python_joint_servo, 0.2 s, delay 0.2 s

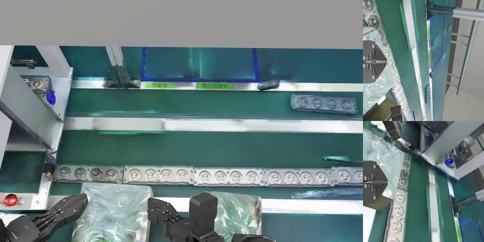R joints 13 -23 21 -152 -82 55 -52, 293 33 146, 55 61 -57, 38 -79 -47, 0. L joints 59 36 35 -144 53 25 -28, 302 205 143, 64 -67 -38, -59 -74 32, 0. Camera 144 -40 960, 42 1 -91, 1 -100 0
right.servo_j([0.229, -0.403, 0.364, -2.660, -1.427, 0.951, -0.900])
right.gripper.move(0.000)
left.servo_j([1.027, 0.634, 0.614, -2.514, 0.922, 0.437, -0.496])
left.gripper.move(0.000)

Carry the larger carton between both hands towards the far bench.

right.servo_j([0.305, -0.432, 0.365, -2.698, -1.349, 0.928, -0.852])
left.servo_j([1.081, 0.599, 0.672, -2.460, 0.899, 0.385, -0.593])
